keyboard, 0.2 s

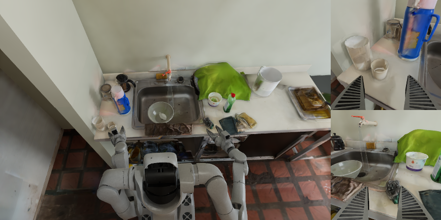R 332 1247 656, -32 39 86, 94 1 34, 70. L -400 1229 641, -36 58 73, 89 -2 46, 98. Camera 1342, -2 83 56, 100 2 0

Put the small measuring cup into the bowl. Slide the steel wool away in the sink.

R> d12 f7 w10 q1 x1 L> a8 f7 w10 k1 q2 z2
